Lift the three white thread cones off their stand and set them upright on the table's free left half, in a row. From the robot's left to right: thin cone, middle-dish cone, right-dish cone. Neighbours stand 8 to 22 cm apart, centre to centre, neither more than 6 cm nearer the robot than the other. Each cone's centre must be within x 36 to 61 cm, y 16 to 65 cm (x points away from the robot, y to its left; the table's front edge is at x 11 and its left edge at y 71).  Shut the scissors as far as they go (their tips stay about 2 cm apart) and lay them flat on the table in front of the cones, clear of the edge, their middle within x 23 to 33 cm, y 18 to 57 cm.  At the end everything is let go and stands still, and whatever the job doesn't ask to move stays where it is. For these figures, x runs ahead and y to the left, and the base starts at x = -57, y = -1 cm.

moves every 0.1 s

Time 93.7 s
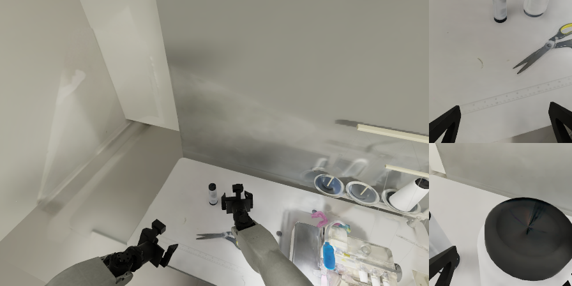C545 R518713383492539592600500509089e558650238 L452702326542567561582501443088e372606222 E500544

R505472466501501501500
R508470453
R518458463500506500500
R526446481500511500500
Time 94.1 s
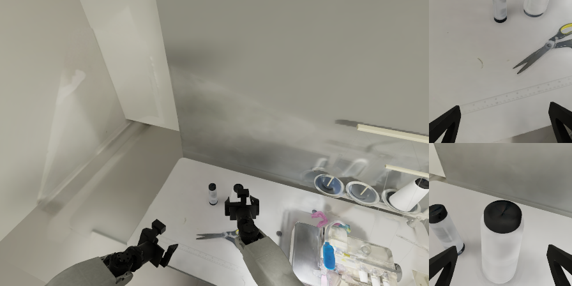C545 R523701369498541591600499503089e565653222 L452702326542567561582501443088e372606222 E500544

R529439502501513500500
R529432516503513501500e497498504
R534439517502513501500
R540445516502512501500
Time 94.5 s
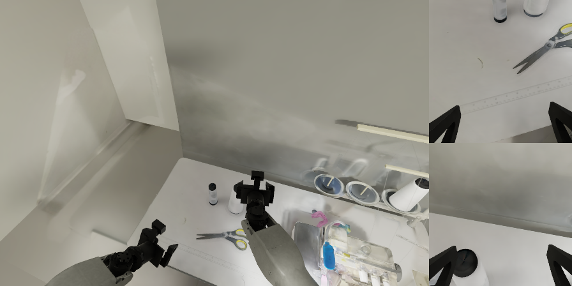C545 R538677373516539591599499484089e565654221 L452702326542567561582501443088e372606222 E500544

R551458512502511501500
R558466509501510501500
R562480504500507500500
R568488502501506499500
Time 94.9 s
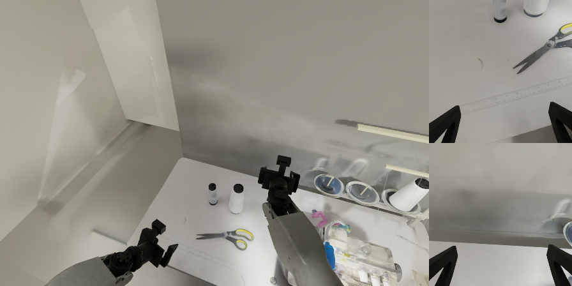C545 R561665377527538589596501471089e569653222 L452702326542567561582501443088e372606222 E500544

R571495500500505499500
R570500498500504500500
R567502496500503500500
R568501496500503499500
